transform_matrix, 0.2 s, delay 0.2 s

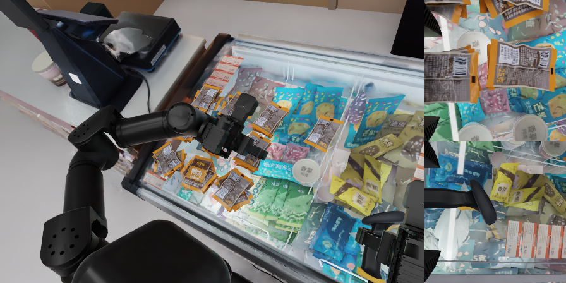R 332 -265 115, 34 3 -94, 10 -99 0, 94. L 456 149 31, 34 -4 -94, -14 -99 0, 94. Camera 145 -164 820, 30 47 -83, 48 -82 -30
right matrix: 0.936 0.101 0.337 0.332 0.095 -0.995 0.034 -0.265 0.339 0.001 -0.941 0.115; gripper: 0.094
left matrix: 0.931 -0.141 0.338 0.456 -0.134 -0.990 -0.043 0.149 0.340 -0.005 -0.940 0.031; gripper: 0.094

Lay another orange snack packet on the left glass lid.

right matrix: 0.936 0.102 0.336 0.332 0.096 -0.995 0.034 -0.265 0.338 0.001 -0.941 0.115
left matrix: 0.931 -0.139 0.338 0.455 -0.129 -0.990 -0.051 0.146 0.341 0.004 -0.940 0.030; gripper: 0.059
